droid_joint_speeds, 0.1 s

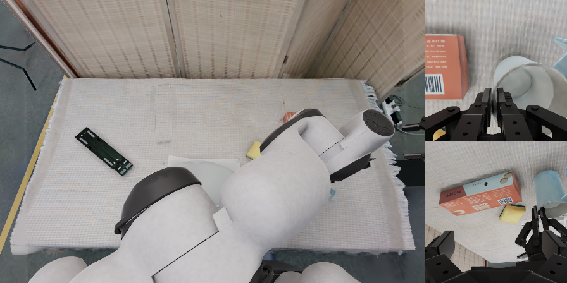R joints -63 18 13 -107 32 95 1, 431 -549 246, 18 70 -70, -96 27 2, 85. L joints -57 39 1 -90 -2 128 -17, 382 -334 108, -2 0 -100, -99 -12 2, 6. Camera 154 3 852, 40 1 -92, 3 -100 0

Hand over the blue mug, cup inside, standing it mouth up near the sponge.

[0.00, 0.00, 0.00, -0.01, 0.00, 0.01, -0.01, 0.00, 0.01, 0.00, -0.01, 0.01, 0.01, 0.00, 0.00, 1.00]
